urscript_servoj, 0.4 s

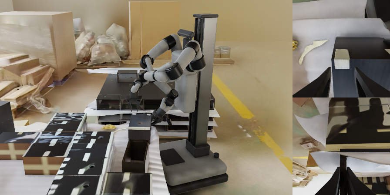R joints -68 -18 -132 -102 -31 77 -64, 257 50 38, 56 -23 -80, 38 93 0, 9. L joints -66 31 -83 -115 -8 53 -64, 362 10 139, 0 0 -100, -93 38 0, 34. Camera 852 1648 851, -31 -89 -34, -94 33 0
servoj([-1.1839, -0.3169, -2.3065, -1.7843, -0.5378, 1.3517, -1.1101]) # right
rq_move(228) # right
servoj([-1.1494, 0.5468, -1.4424, -2.0127, -0.1401, 0.9294, -1.1203]) # left
rq_move(159) # left

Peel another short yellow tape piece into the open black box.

rq_move(255) # right
servoj([-1.1248, 0.5354, -1.4575, -1.9944, -0.1562, 0.9317, -1.0975]) # left
rq_move(158) # left
